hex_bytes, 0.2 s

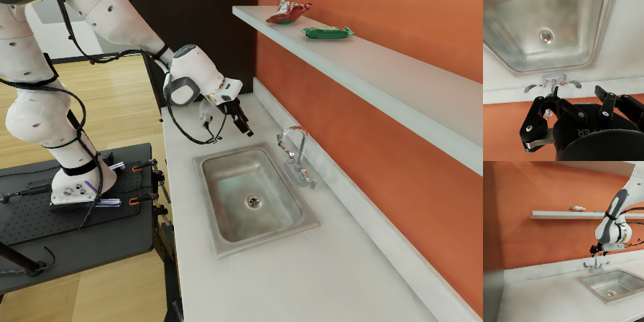R 23 474 676, 54 84 10, -18 1 98, 87. Camera 778, -1 69 72, 100 1 0

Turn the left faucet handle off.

7FD7FE805800800800000
